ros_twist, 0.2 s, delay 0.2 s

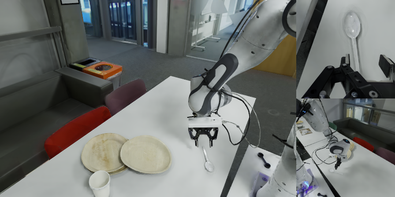R 324 -85 78, -27 10 -96, 88 44 -20, 56. Camera 131 591 727, 53 -67 -51, -78 -62 0

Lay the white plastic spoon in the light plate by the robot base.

twist: {linear: {x: -0.031, y: 0.005, z: 0.002}, angular: {x: -0.02, y: -0.11, z: 0.15}}
gripper: {position: 0.056}
